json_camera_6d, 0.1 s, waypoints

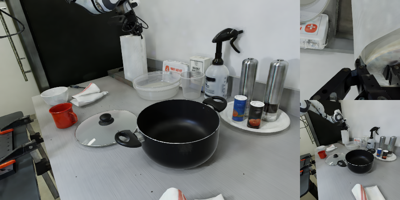R -65 -366 1046, 38 62 68, -71 -27 65, 29. Camera 390, -10 -90 -43
{"arm": {"position": [-0.065, -0.366, 1.046], "rotation": [-0.588, 0.735, -0.338, -0.712, -0.272, 0.648], "gripper": 0.029}}

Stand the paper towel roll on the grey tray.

{"arm": {"position": [-0.060, -0.366, 1.044], "rotation": [-0.580, 0.744, -0.331, -0.701, -0.249, 0.668], "gripper": 0.000}}
